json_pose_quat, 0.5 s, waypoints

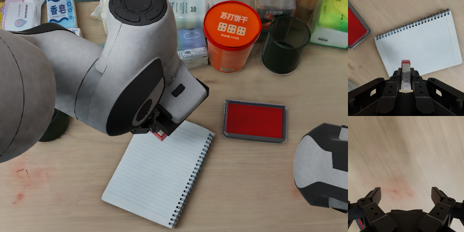R 376 -299 99, 0 0 -100, -95 31 0, 85. L 455 27 120, 1 -4 -100, -78 62 -3, 14. Camera 89 -28 898, 44 3 -90, 7 -100 0
{"right": {"position": [0.376, -0.299, 0.099], "rotation": [0.000, 0.586, -0.810, -0.001], "gripper": 0.085}, "left": {"position": [0.455, 0.027, 0.120], "rotation": [0.002, 0.433, -0.901, 0.019], "gripper": 0.014}}

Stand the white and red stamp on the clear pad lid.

{"right": {"position": [0.377, -0.299, 0.098], "rotation": [0.000, 0.585, -0.811, -0.001]}, "left": {"position": [0.511, -0.126, 0.119], "rotation": [0.001, 0.650, -0.760, 0.001], "gripper": 0.000}}
